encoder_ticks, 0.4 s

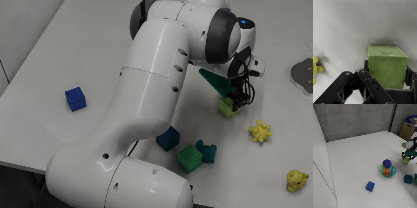R joints -7 58 -9 -93 10 148 27, 635 -182 34, -2 -3 -100, 74 67 -3, 56. Camera -326 -140 1115, 63 14 -76, 22 -98 0
1964,2704,1949,995,2165,3736,2360,56

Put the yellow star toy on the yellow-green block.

1947,2714,1963,1007,2185,3738,2328,88
